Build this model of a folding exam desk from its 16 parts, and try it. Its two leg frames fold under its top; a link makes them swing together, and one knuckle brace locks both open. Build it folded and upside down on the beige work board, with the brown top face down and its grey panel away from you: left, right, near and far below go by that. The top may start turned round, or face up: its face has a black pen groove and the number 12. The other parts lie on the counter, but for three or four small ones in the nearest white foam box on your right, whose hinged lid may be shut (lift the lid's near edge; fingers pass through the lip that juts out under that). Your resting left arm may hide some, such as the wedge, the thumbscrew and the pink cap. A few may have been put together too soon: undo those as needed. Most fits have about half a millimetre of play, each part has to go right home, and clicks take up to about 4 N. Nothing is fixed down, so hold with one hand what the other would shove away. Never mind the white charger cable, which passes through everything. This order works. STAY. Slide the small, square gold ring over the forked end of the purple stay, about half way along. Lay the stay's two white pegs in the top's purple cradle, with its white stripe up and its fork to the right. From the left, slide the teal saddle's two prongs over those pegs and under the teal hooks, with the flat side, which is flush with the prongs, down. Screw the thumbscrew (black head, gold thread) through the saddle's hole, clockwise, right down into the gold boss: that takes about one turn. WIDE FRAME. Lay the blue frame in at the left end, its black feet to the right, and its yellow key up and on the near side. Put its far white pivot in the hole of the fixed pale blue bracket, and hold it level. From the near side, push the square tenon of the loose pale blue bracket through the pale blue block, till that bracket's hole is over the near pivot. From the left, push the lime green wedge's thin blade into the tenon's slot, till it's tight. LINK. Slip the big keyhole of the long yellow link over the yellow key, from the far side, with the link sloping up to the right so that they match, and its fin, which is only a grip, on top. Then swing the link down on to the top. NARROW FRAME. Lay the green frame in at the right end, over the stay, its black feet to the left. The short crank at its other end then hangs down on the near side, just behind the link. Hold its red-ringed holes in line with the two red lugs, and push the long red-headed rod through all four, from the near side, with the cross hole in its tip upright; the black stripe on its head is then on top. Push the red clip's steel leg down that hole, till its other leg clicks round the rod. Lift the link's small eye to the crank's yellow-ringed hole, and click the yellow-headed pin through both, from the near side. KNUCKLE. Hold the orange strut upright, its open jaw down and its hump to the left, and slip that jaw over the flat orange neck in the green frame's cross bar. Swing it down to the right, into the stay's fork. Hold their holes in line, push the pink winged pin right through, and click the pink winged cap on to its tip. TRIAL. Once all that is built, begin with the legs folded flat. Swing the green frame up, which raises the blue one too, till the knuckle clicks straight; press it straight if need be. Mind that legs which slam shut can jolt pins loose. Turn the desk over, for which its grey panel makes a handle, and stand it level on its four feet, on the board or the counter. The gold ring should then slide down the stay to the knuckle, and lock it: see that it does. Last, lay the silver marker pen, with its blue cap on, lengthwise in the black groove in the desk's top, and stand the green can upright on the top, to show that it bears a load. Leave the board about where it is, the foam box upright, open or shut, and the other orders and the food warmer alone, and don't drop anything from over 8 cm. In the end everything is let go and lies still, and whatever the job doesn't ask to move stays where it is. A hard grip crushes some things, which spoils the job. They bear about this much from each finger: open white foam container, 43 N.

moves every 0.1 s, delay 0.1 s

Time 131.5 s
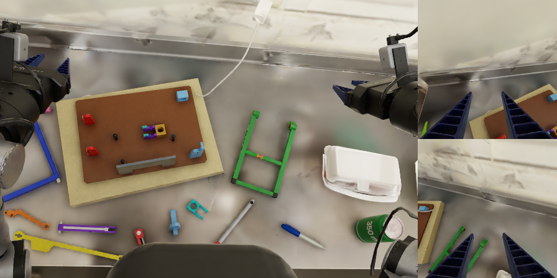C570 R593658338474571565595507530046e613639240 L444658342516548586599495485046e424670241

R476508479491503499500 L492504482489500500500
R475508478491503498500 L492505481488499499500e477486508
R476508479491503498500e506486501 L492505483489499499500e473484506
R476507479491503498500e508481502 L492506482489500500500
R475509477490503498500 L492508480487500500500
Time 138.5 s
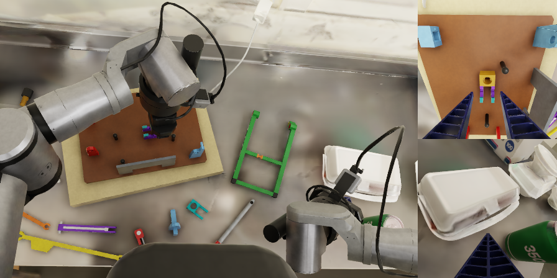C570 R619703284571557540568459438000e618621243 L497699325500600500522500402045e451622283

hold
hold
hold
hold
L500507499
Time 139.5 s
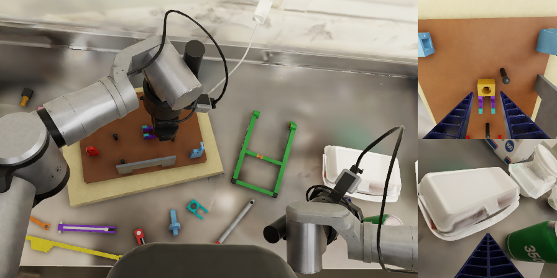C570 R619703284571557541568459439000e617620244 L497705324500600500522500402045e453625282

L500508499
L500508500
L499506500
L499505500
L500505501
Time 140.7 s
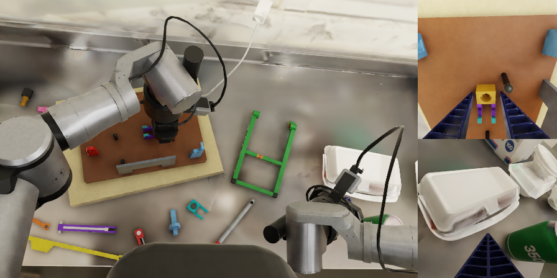C570 R619703284571557541568459439000e617620244 L497708324500600500522499402031e453627281

L500500501500500500469
L500500500500500500472
L500500500500500500472
L501500500500500500472
hold
hold
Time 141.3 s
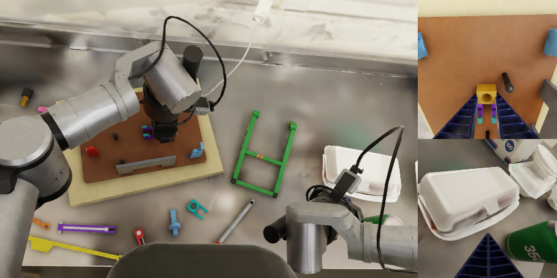C570 R619703284571557541568459439000e617620244 L497708324500600500522500402028e453626282

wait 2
L499489500500498500490
L498478500500495500490
L497481503501488500490
L496492503501483500490
L493498502500482500490
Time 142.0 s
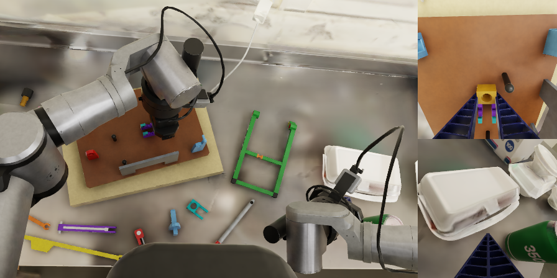C570 R619703284571557541568459439000e617620244 L496703325500600500541500409028e452624282

L493498503500481500490
L493498503500481500490
L493498503500481499490
L492498502500480500490
L493498502500481500490
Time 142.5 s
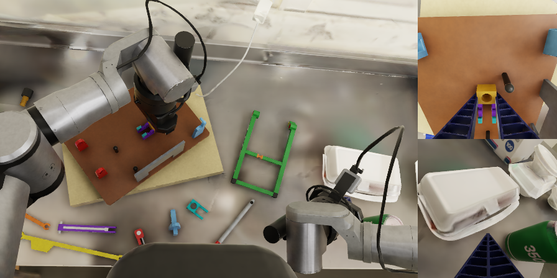C570 R619703284571557541568459439000e617620244 L493702326500600500568500427028e450624282

L494498502500482500490
L492498503500481500490
L492498503500481500490
L492498502500481500490
L493499502500481500490
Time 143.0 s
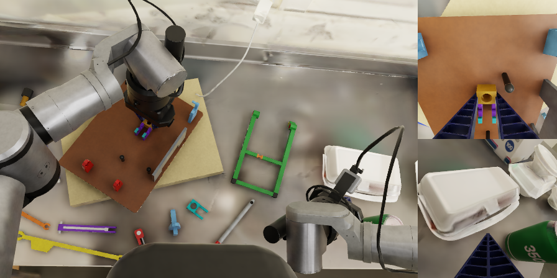C570 R619703284571557541568459439000e617620244 L490702327500600500589500455028e448624282

L493498502500481499490
L493498501500481499490
L493498500499481500490
L494499499499481500490
L493499500500481500490
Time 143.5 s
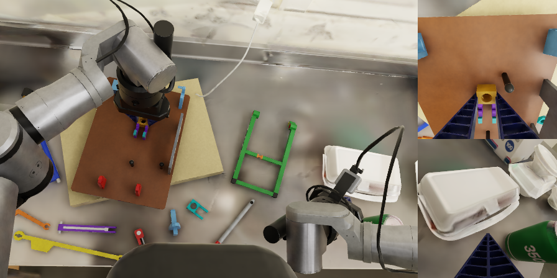C570 R619703284571557541568459439000e617620244 L486702327500600500599500489028e445625282

L493499499500482500490
L494499499500482500490
L494499499500481500490
L493499498500481500490
L494500497500481499490
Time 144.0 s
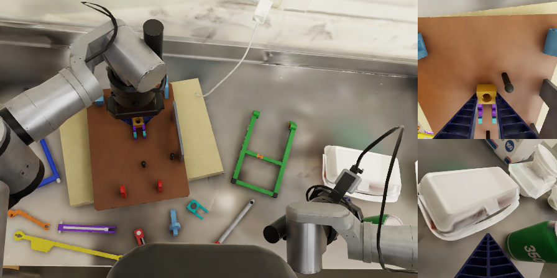C570 R619703284571557541568459439000e617620244 L483702327500600500597500525028e441626282

L494500497500482500490
L495500497500482500490
L495499497500481500490
L494500497500481500490
L495500496500482500490
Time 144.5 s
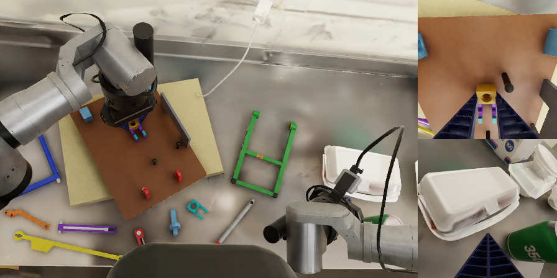C570 R619703284571557541568459439000e617620244 L480702325500600499580501560028e435627280

L495500495500482499490
L496500496501482499490
L496500496501481500490e489497498
L497500495500481500490e490497498
L495500496500482500490
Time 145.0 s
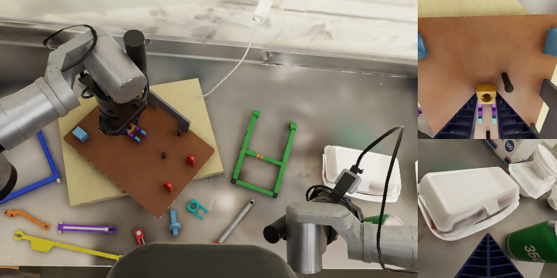C570 R619703284571557541568459439000e617620244 L478703322500600499553500585028e430628279

L496501496500482500490
L495500496500482500490
L496500496500482500490
L495500496500481500490
L496500495500481500490
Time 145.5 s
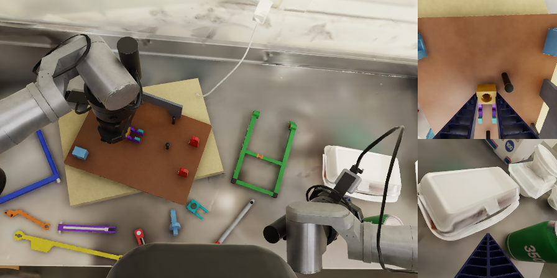C570 R619703284571557541568459439000e617620244 L476704320500600499524501597028e426629278

L495500496501481500490
L496500496501482500490
L496500496500482499490
L497500496500482499490
L497499498500489500490
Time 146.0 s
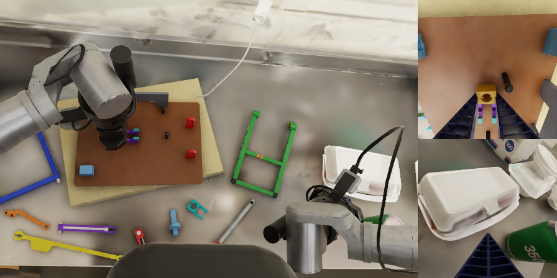C570 R619703284571557541568459439000e617620244 L473705318500600499489501599028e422631276

hold
hold
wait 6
L501503500
L501506500
L501509500
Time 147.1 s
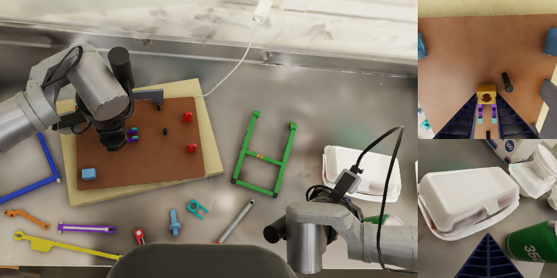C570 R619703284571557541568459439000e617620244 L473705318500600500486500599028e421631276

L501509499
L501509499
L501509499500501500490
L501506499
L501503499
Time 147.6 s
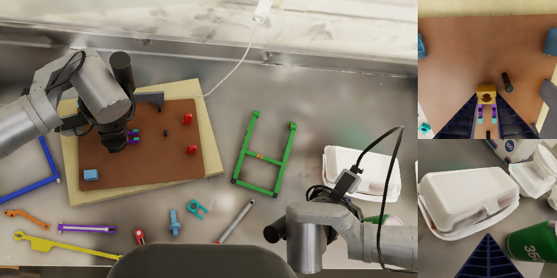C570 R619703284571557541568459439000e617620244 L473708318500600500487500599028e422633275

L500502499
L500502499
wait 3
R507505505 L500501499500500500514
R514510509 L500501499500500500514
R518511510 L500501500500500500512
R518512509500499500500
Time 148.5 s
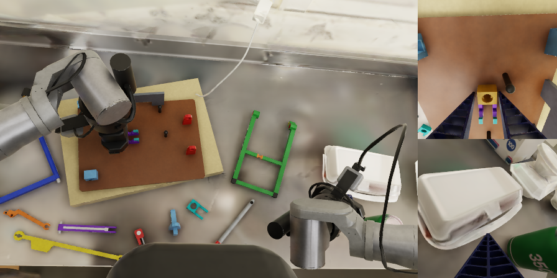C570 R624707288571558541568460439000e618619243 L474709318500600500487500599040e421632275

R516508509 L500486500
R515504507 L500472500
R508493506 L495473489501501503500
R504484505 L490483475501502507500
R499482506 L490490469500504508500
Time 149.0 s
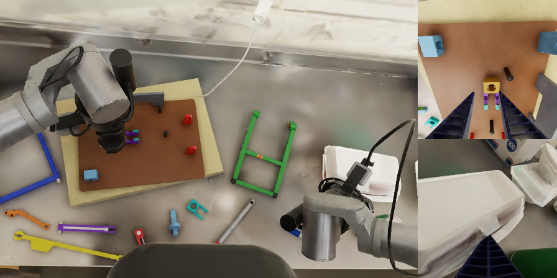C570 R629705291571558541568459439000e619615241 L471699311494600500488499599040e419628275

R500479511500499501500 L490491469500504508500
R500475516500498503500 L489491468500503508500e490482500
R500473519501498503500 L489491469500503508500e491478501
R501476521501498505500 L488491470500504508500
R501477523501498508500 L488492467500504508500
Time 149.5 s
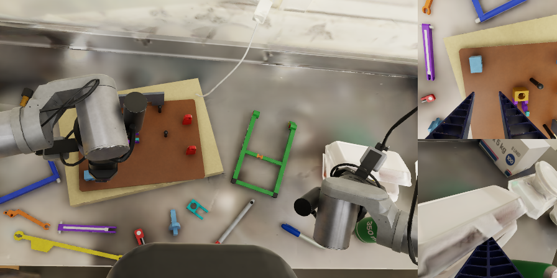C570 R630694298565563543573464441000e621606238 L465695294480598500493498600040e416622275

R503476524502498508500 L488492468500503508500
R503480526501498509500 L489498468499503508500e501484503
R504485528500498509500 L489503468499503508500e504483505
R505485530501498509500 L487505470500503509500
R505490530500498509500 L489513472500503508500
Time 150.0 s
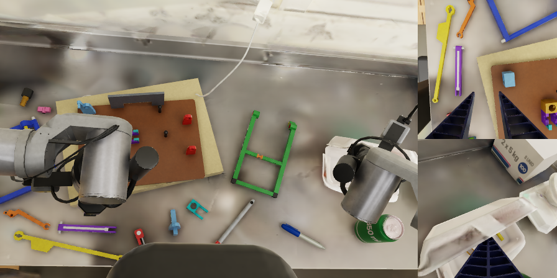C570 R632686311552573545580477445000e621598235 L459696278466594501497498600040e418619277

R506494532499499509500 L492520473499504508500
R506496532499499509500 L491522473498503508500e517502508
R505501532499499508500 L492524476498503508500e520500509
R505507531498499508500 L490525479499503509500
R504509530497499509500 L492526479499503508500
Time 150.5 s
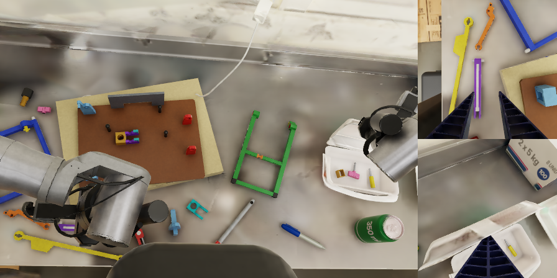C570 R634687325539581544585487448000e620600240 L455707267454589502502499600040e424621279

R507513529497500508500 L495515487499502505500
R506519529497500509500 L498504496e511486506
R505518522497500507500 Le510477508
R506519517497501506500e486525521 L498498504
R503524515495500507500e482529524
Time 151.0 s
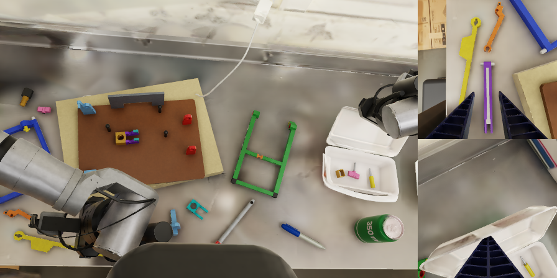C570 R636697339524589539587497451000e614609251 L453711264450587502504500600040e430621281

R503517508497501505500
R503504502499502503500 Le506487503
R499500499498500503500 Le506486504
R496492497
R496485495
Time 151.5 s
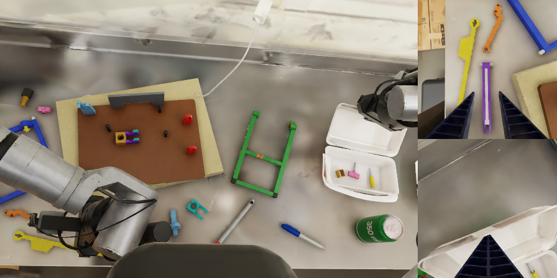C570 R636698339520591535587500450000e611613255 L453711264450586502504500600040e431619282

R496484495
R495488495
R496490497
R497492497
R497493498
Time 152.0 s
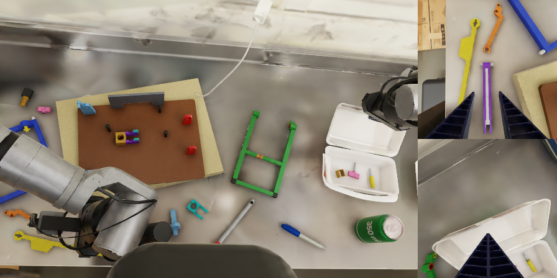C570 R635692337520591536587501450000e614609252 L453711264450587502504500600040e432618282

R498493498
R498493498
R498493497
R497496498
R498499500
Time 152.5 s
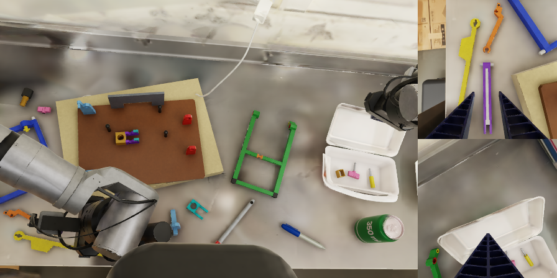C570 R634689336520591536587501450000e614607251 L453711264450587502504500600040e432618282

hold
hold
hold
L498507500500500500488
L495512500500500500488
L494513499500499501492
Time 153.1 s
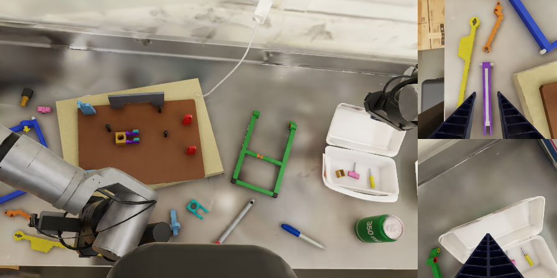C570 R634689336520591536587501450000e614607251 L452713264450587502504500600030e432619282

L496509500
L497507500
L496506501
L495507500
L495507501
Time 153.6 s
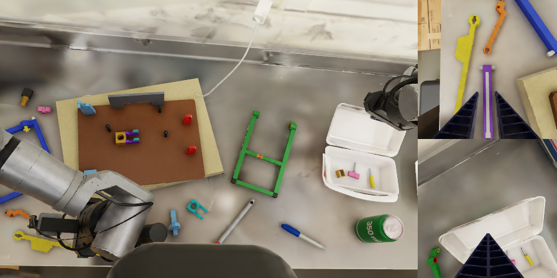C570 R634689336520591536587500450000e614607251 L451717264450586502504500600028e431622281

L496505501
L497503501e493507496
L497504501e492508496
L499503500
hold
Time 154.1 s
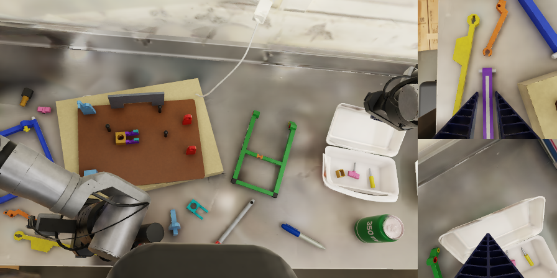C570 R634689336520591536587500450000e614607251 L449719264449586502504500600028e429624280

hold
hold
L500500501500500500471
L499500501500500500471
L499500501500500500484
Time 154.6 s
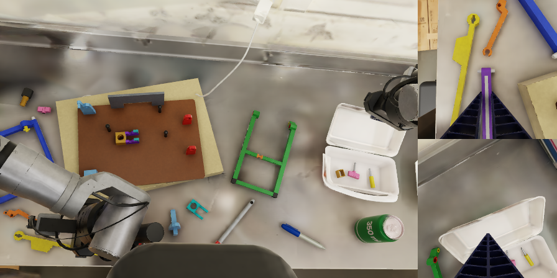C570 R634689336520591536587500450000e614607251 L449719264449586502504500600014e429624280

L500500500500500500486
L500500500500500500486
L500500500500500500486
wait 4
R500501498500507504535
R499503495501514507535
R499503494501517508524
R499504493500517509506
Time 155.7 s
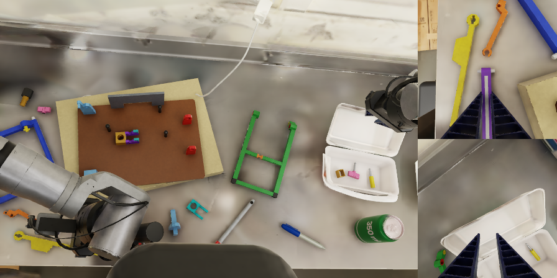C570 R633690334518592534577508437033e614608251 L449719264449586502503500600014e429624280

R500504494501518509500
R500505494501518508500
R499504493500517508500
R499503494500517508500
R500503494500518508500
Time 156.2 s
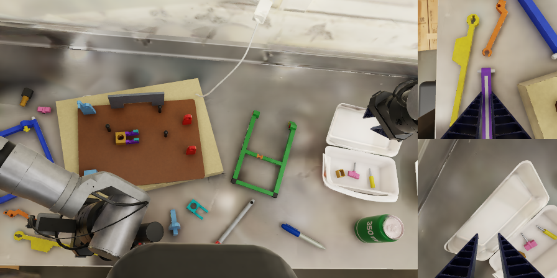C570 R632692332514594530551519416034e615608250 L449719264449586502503500600014e429624280

R500504493500518508500
R500504493500518507500
R501504493500518507500
R499504494500517507500
R500504494499517507500
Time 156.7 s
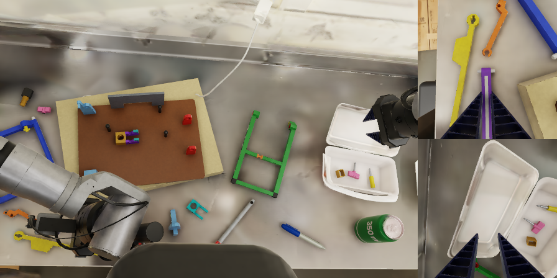C570 R632694328510596526515524404034e616609249 L449719264449586502503500600014e429624280

R500503494499518507500
R500504493499519507500
R499504493499518507500
R500504493499517506500
R500503494499518506500
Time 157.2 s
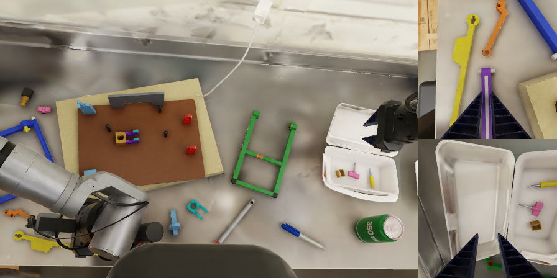C570 R631695326506597522483523404034e616609248 L449719264449586502503500600014e429624280

R499503493499518506500
R499504493498518506500
R499505493498518506500e502506497
R499505493498518506500e502506496
R498505493498518506500
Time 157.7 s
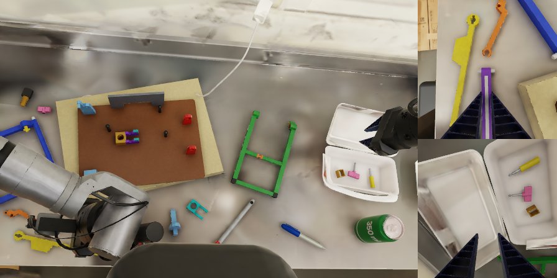C570 R631697323502598519449517416034e617610247 L449719264449586502503500600014e429624280

R497504494498518506500
R498503493498517505500
R499504493497518505500
R499504493497518505500
R499505493497518505500
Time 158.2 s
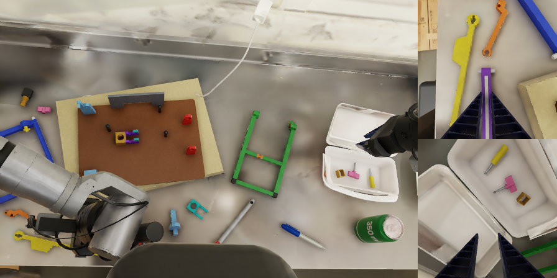C570 R629699320498599515421507439034e618611246 L449719264449586502503500600014e429624280

R499504493497518505500
R499504493497518505500
R500504493497518504500
R500504492496518504500
R499504493496518504500
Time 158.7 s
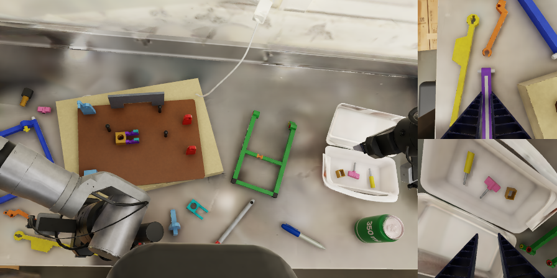C570 R628700317494599511406498466034e618611245 L449719264449586502503500600014e429624280

R499504493496519504500
R498504493496518504500
R499504493496518504500
R499505493496518503500
R500505492495518503500
